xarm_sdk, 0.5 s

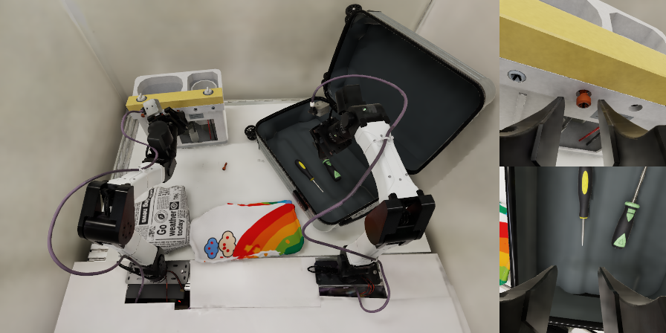R 327 -240 228, 36 27 -89, 59 -81 -1, 42. L 485 261 236, 99 12 -2, 11 -89 44, 32. Camera -174 -17 949, 53 2 -85, 1 -100 -2
right.set_servo_cartesian([326.6, -239.8, 228.0, -179.5, -26.8, 36.0])
right.set_gripper_position(410)
left.set_servo_cartesian([484.8, 260.6, 235.7, 92.4, -64.2, 94.6])
left.set_gripper_position(310)

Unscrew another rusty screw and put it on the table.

right.set_servo_cartesian([326.6, -239.8, 228.0, -179.4, -26.8, 36.0])
left.set_servo_cartesian([486.9, 257.5, 232.7, 93.2, -63.9, 93.9])
left.set_gripper_position(318)
